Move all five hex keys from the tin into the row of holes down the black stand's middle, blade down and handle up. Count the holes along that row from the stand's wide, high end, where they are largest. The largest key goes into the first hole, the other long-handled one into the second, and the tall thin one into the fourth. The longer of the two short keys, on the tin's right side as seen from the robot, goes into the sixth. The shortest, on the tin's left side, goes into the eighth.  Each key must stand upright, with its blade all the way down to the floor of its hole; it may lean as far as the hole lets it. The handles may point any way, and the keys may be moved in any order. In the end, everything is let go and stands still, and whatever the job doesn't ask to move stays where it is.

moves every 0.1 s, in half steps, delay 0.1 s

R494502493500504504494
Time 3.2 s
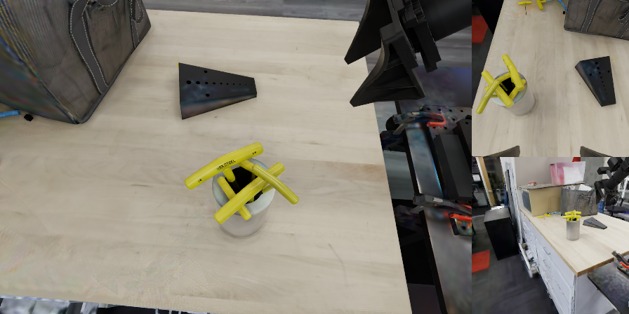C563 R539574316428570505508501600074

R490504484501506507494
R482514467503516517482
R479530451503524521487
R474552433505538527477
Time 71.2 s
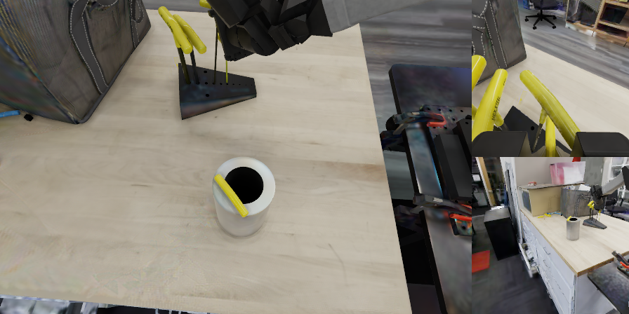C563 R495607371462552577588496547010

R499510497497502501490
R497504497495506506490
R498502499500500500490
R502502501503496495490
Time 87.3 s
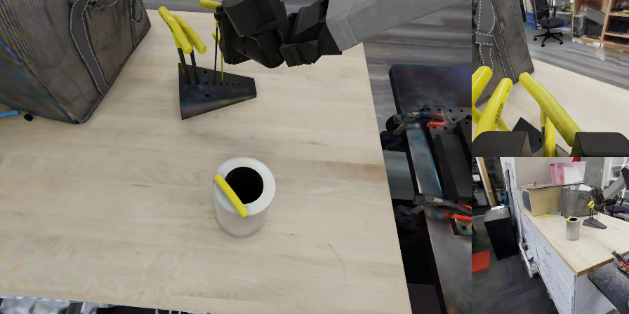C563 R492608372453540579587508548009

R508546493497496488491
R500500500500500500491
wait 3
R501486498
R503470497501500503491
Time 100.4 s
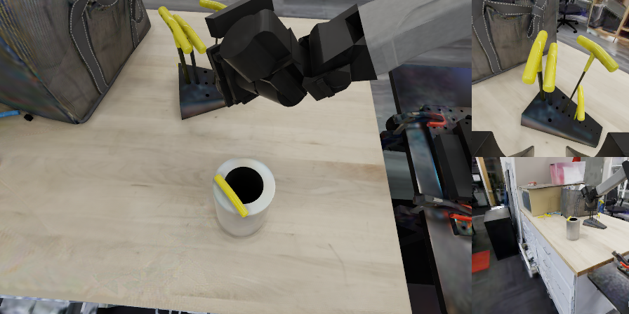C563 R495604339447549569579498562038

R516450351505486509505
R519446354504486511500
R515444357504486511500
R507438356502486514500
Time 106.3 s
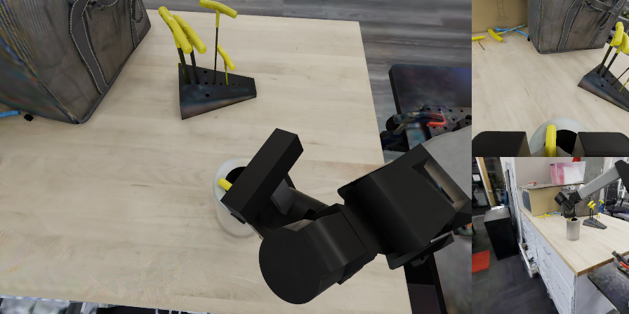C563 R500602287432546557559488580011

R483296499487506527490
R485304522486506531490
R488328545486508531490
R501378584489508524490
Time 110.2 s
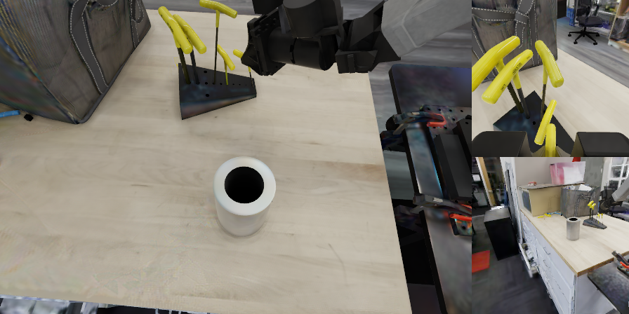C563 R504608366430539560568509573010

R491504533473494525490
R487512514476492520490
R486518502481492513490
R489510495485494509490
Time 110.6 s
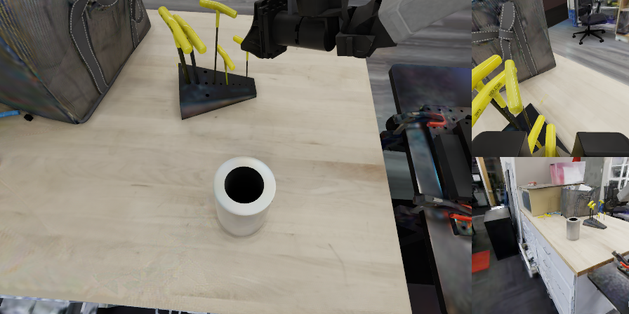C563 R504608372427537557566521572010

R492502494490496507490
R495496497493498506490
R496498498494498504490
R498498499494500504490
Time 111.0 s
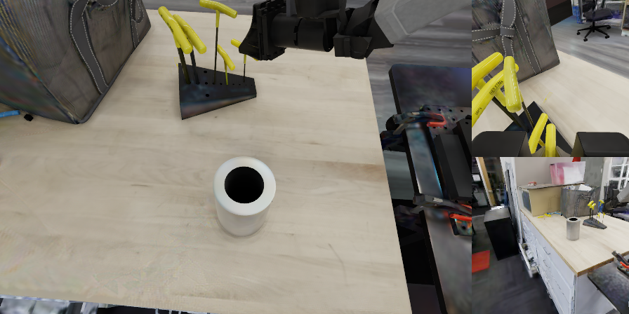C563 R503609371425538554565524572010

R498500499494500504490
hold
hold
hold
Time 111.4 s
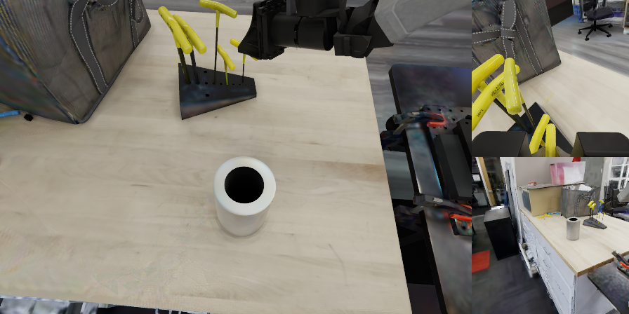C563 R502609371424538554564527572010

hold
hold
R500504504
R497510507502500501490
R496514509
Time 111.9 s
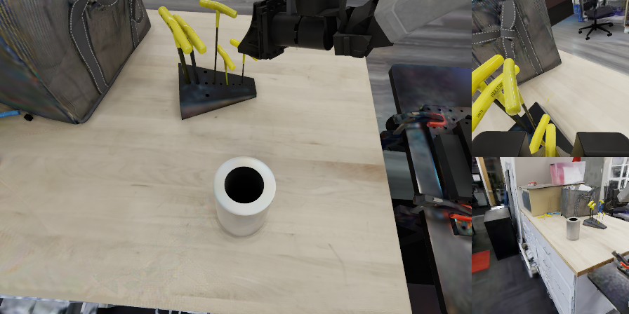C563 R502609371424538553564528571010

R496514509501502503490
R497510507
R497506505
hold
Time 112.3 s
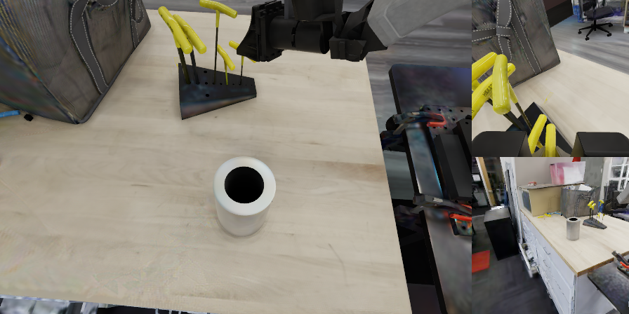C563 R502611373424537554564528571010

hold
hold
hold
hold
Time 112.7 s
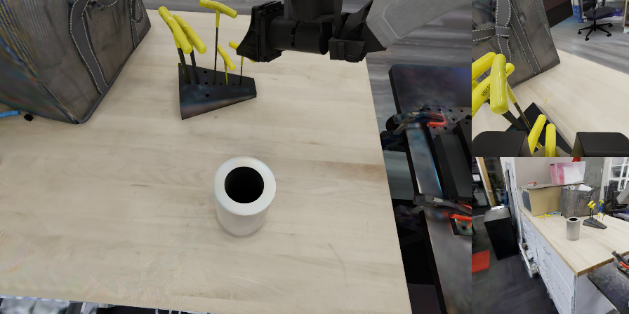C563 R501612373424537554564529571010

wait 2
R500502500
R500506500
R500508500
R503510499501498498490
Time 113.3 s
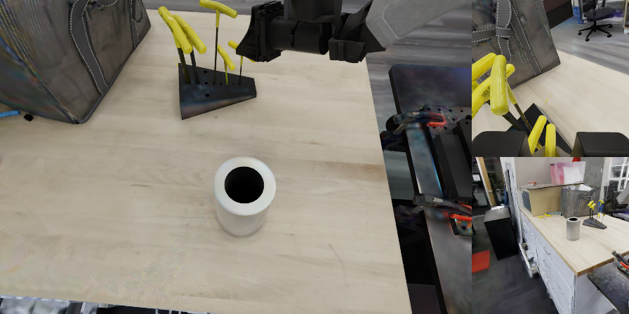C563 R501612373424536554564529571010

R501506498497500501490
R500504496494502504490
R503506499499498497490
R504508500508496493490
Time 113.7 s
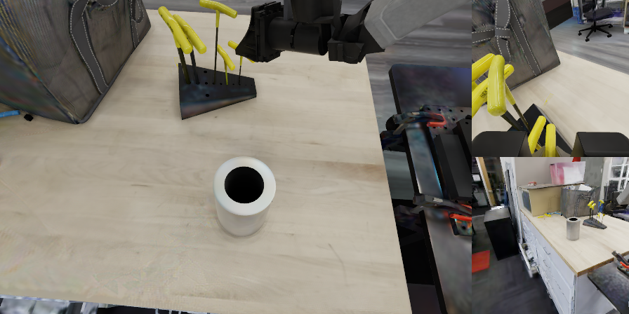C563 R501612373424536554564530571010

R503506499502498496490
R500506496495502502490
R501506498501498498490
R502506501508496493490
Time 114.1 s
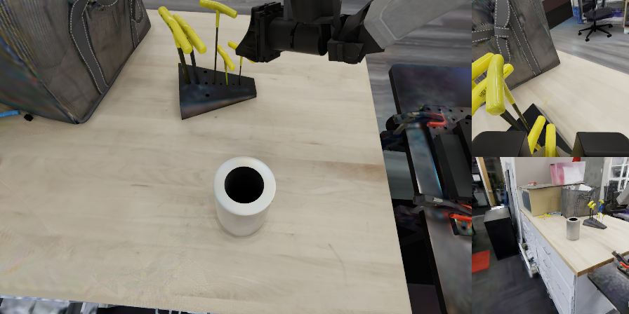C563 R501612373424536554564530571010

R501506498502498496490
R498504495494502504490
R501506498500500500490
R502508501507496494490
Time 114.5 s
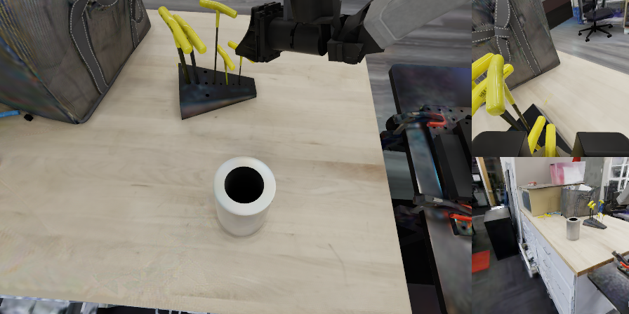C563 R501612373424535554564530571010

R501508498502498496490
R500506496495502502490
R501508498501498498490
R502510501508496493490
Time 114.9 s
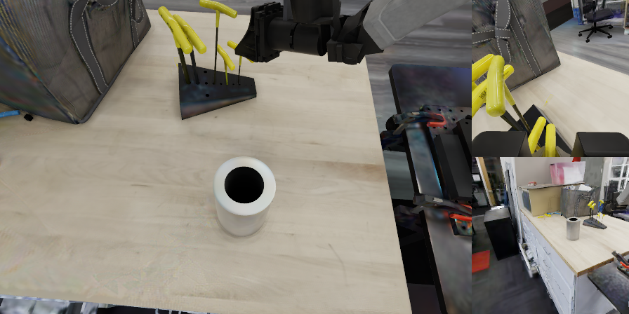C563 R501612374424535554564530571010

R501510498502498496490
R500508496495502502490
R501510498499500497490
R504512500506496492490
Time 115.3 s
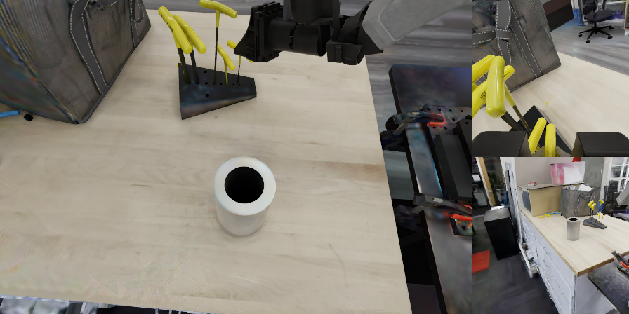C563 R500612374423534554564530571010

R503510497500498496490
R503510495493502501490
R504512495500500496490
R507512499507496490490
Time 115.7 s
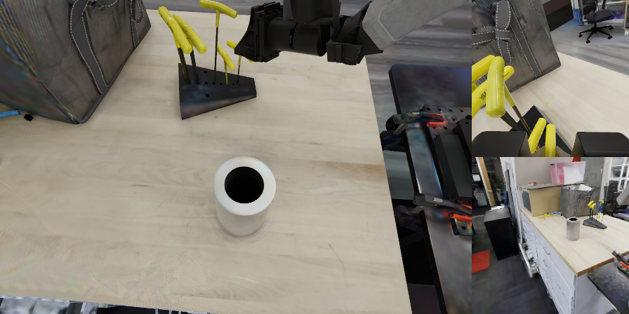C563 R500612374423534554564530571010

R504512495501498494490
R503510493492500498490
R505512494498498495490
R508512497505496489490
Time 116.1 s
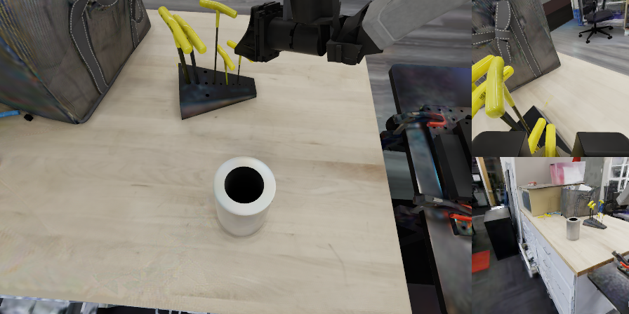C563 R500612374423534555564530571010

R507516494502496490490
R505518494500498491490
R505522494499498493490
R504526495499498493490
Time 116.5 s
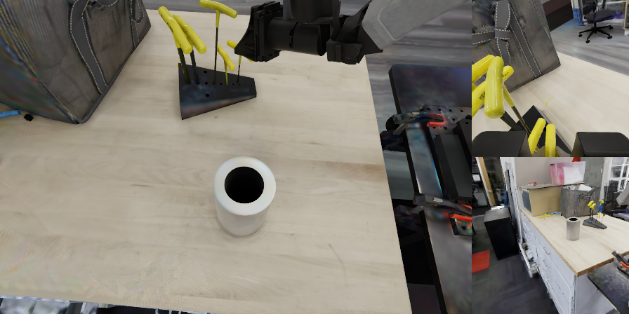C563 R500612374423534554564530571010

R504530495499498493490
R504534495499498493490
R505536494499498493490
R505538494500498491490
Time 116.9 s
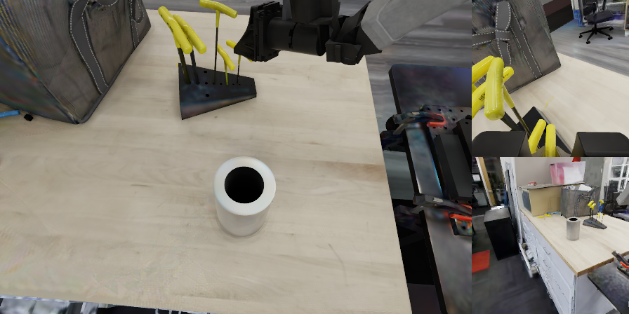C563 R500612374423533555564530571010

R508538493498498490490
R508538493498498490490
R509538491498498490490
R509538491498498490490
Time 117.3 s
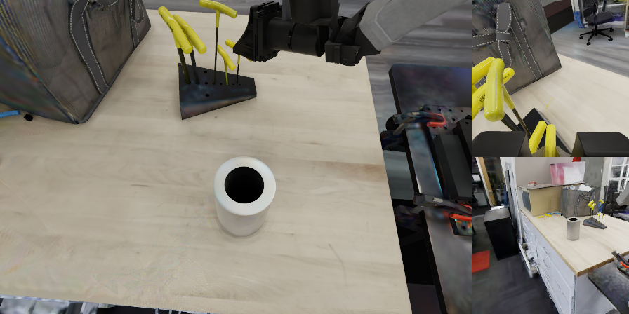C563 R499612374423532555563530571010

R510538492496498489490
R500500500500500500490
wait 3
R503486499
R503470497501500503490
R503470499
R503470499
R506476496500500500490
R509480495499500497490
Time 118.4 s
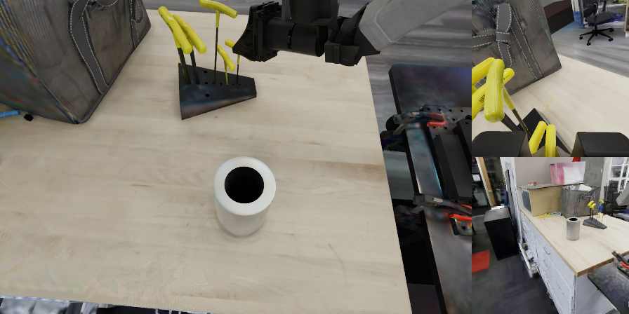C563 R499612375423532555563530571010

R511482494498500495490
R511488494
R509492495
R509494495
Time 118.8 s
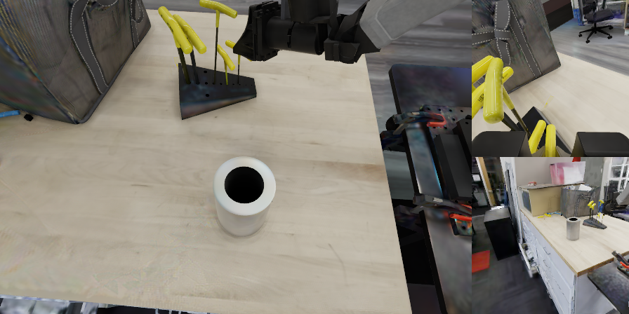C563 R500612374424535554564530571010

R509492495
R509492495
R509492495
R509492495
R509492495
R509492495
R509494495
R506492496
R503492497
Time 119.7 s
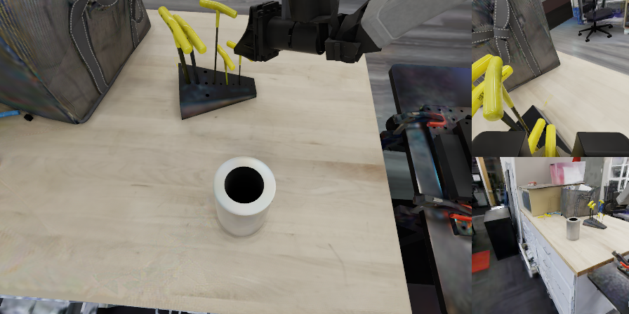C563 R500613374424536554564529571010

R500486500
R497486501
R497486501
R497486501
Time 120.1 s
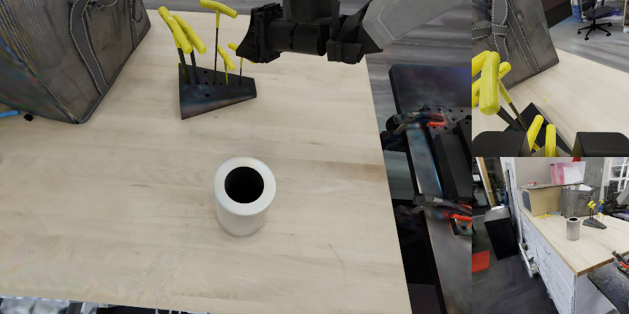C563 R501613374424537554565529571010

R497486501
R497490501
R496494500
hold
